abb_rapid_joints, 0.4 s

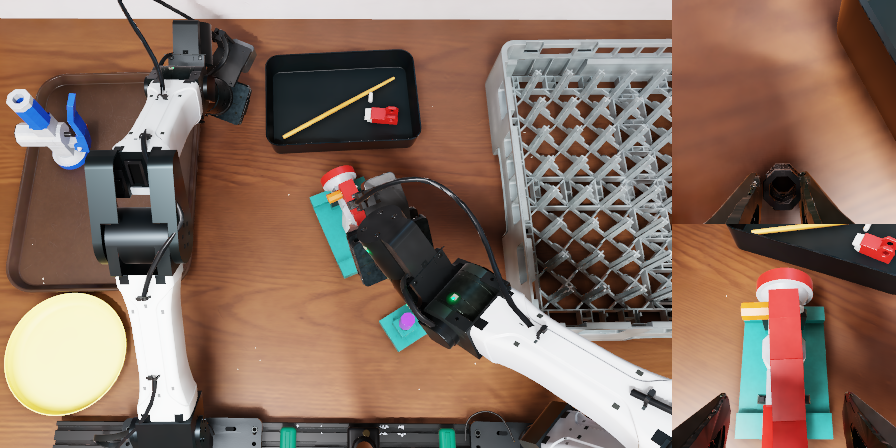R joints 48 80 48 -15 17 17, 293 -7 151, 66 29 -70, 40 -92 -1, 52. L joints 0 140 108 -31 12 21, 575 226 22, 46 -19 -87, -39 -92 0, 17. Camera 29 38 898, 34 1 -94, 1 -100 0
T_ROB_R: MoveAbsJ [48.3,80.4,48.4,-14.5,16.7,17.5], vmax, fine, tool0;
T_ROB_R: g_MoveTo 52.4;
T_ROB_L: MoveAbsJ [0.4,140.0,107.8,-30.6,12.1,20.8], vmax, fine, tool0;
T_ROB_L: g_MoveTo 17.0;

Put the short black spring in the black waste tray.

T_ROB_R: g_MoveTo 52.6;
T_ROB_L: MoveAbsJ [0.1,137.7,111.8,-36.1,12.1,20.5], vmax, fine, tool0;
T_ROB_L: g_MoveTo 10.9;
